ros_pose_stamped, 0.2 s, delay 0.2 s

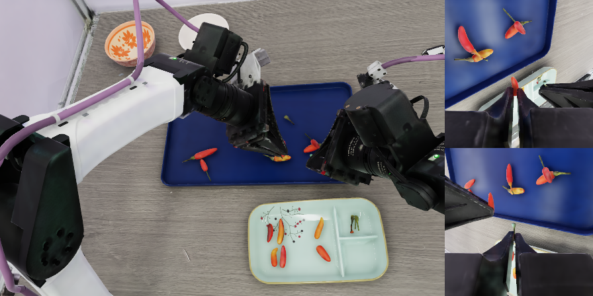R 288 2 90, 52 52 -68, -1 -79 -61, 3. L 319 63 84, 12 -58 -80, -2 -81 58, 5. Camera 0 0 704, 44 22 -87, 10 -97 -20
right_pose: {position: {x: 0.2881, y: 0.0023, z: 0.0896}, orientation: {x: -0.912, y: 0.091, z: -0.253, w: 0.309}}
right_gripper: {position: 0.0028}
left_pose: {position: {x: 0.3194, y: 0.0626, z: 0.0841}, orientation: {x: 0.950, y: 0.008, z: 0.062, w: 0.307}}
left_gripper: {position: 0.0054}

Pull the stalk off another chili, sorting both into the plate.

right_pose: {position: {x: 0.2410, y: -0.0530, z: 0.0756}, orientation: {x: -0.956, y: 0.053, z: -0.207, w: 0.203}}
right_gripper: {position: 0.0000}
left_pose: {position: {x: 0.2393, y: 0.0564, z: 0.0742}, orientation: {x: 0.977, y: 0.018, z: 0.070, w: 0.201}}
left_gripper: {position: 0.0037}
